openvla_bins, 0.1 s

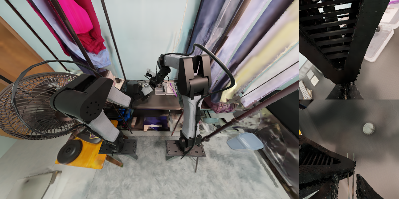R 9 -86 640, -53 59 61, 53 -33 78, 21. L -11 -69 655, 54 -34 77, 57 82 -4, 5. Camera 564, -2 -64 -77

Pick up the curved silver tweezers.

128 128 128 128 128 128 54 128 128 128 128 128 128 0
